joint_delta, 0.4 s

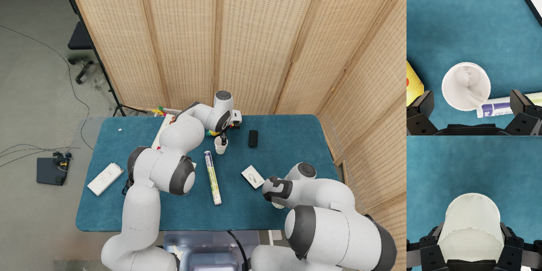R joints -10 -8 -4 -168 4 159 114, 327 -328 93, 1 4 -100, -6 100 3, 54. L joints -15 33 -11 -94 4 127 13, 627 -38 161, 0 -5 -100, -100 -9 1, 85. Camera -84 22 1249, 55 4 -83, 5 -100 -1

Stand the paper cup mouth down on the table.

R488567501516454555517499 L484540517529527501485501
